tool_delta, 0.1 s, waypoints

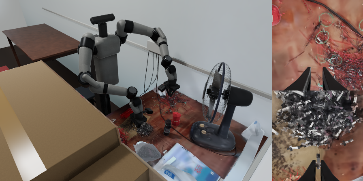R 15 882 865, 1 100 -1, 60 -1 -80, 5. L 242 763 1061, -1 100 0, -57 0 82, 13. Camera 942, 0 56 83, 100 0 0

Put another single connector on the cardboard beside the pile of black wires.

R524473500500499494495 L500500500500500500499
